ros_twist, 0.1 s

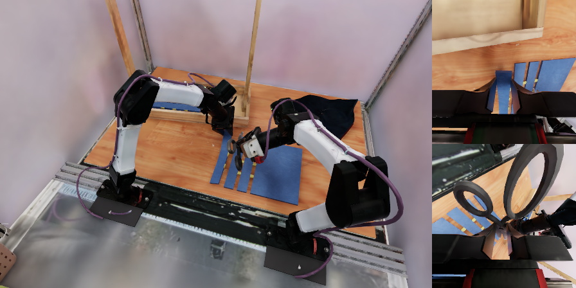R 196 -61 168, -19 83 -53, 45 55 70, 25. L 360 18 46, 42 -27 -87, 1 -95 30, 35. Camera -325 -133 810, 61 18 -77, 28 -96 0

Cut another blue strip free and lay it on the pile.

right_twist: {linear: {x: -0.005, y: -0.001, z: -0.005}, angular: {x: 0.00, y: 0.00, z: 0.00}}
right_gripper: {position: 0.000}
left_twist: {linear: {x: 0.000, y: 0.000, z: 0.000}, angular: {x: 0.00, y: 0.00, z: 0.00}}
left_gripper: {position: 0.020}
